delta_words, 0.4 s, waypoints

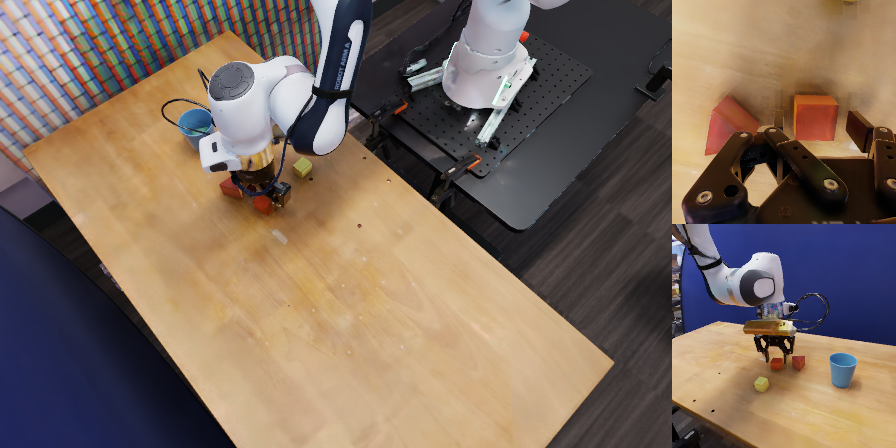R -161 832 481, -1 100 0, 85 1 -53, 63. Camera 861, -1 89 45, 100 1 0

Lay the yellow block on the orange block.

R right 1 up 32 away 1 tipaway 0 close 1
